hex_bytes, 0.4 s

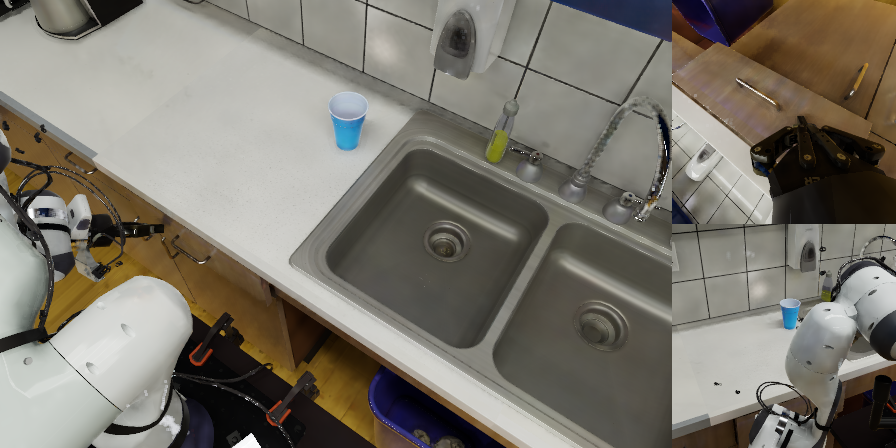R -431 1028 685, 75 53 39, -66 58 48, 0. Camera 1098, 0 83 56, 100 0 0

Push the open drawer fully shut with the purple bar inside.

7A37FC870800800800FFF
